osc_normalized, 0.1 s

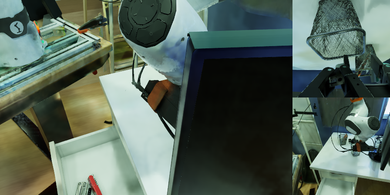R 586 188 147, 8 67 -74, -98 19 6, 42. Camera 717 -219 501, -48 55 -68, 75 66 0

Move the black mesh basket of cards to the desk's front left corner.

[0.001, 0.041, 0.031, -0.037, 0.127, -0.108, 0.04]
